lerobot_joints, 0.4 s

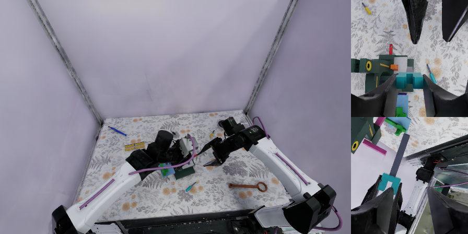R joints 20 81 83 -69 -31 83, 235 -89 259, 13 60 -79, -79 -41 -45, 50. L joints -47 80 77 -31 20 21, 245 -15 265, 30 -80 -52, -95 -27 -13, 34. Camera -95 53 879, 70 -5 -72, -9 -100 -2
{"right_j1.pos": 20.2, "right_j2.pos": 80.9, "right_j3.pos": 83.3, "right_j4.pos": -69.5, "right_j5.pos": -31.1, "right_j6.pos": 83.0, "right_grip.pos": 57, "left_j1.pos": -46.6, "left_j2.pos": 79.7, "left_j3.pos": 77.2, "left_j4.pos": -31.2, "left_j5.pos": 20.4, "left_j6.pos": 21.1, "left_grip.pos": 39}

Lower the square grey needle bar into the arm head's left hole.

{"right_j1.pos": 22.4, "right_j2.pos": 64.9, "right_j3.pos": 55.6, "right_j4.pos": -28.5, "right_j5.pos": -31.9, "right_j6.pos": 46.5, "right_grip.pos": 58, "left_j1.pos": -43.7, "left_j2.pos": 84.3, "left_j3.pos": 87.6, "left_j4.pos": -39.8, "left_j5.pos": 22.1, "left_j6.pos": 24.0, "left_grip.pos": 0}
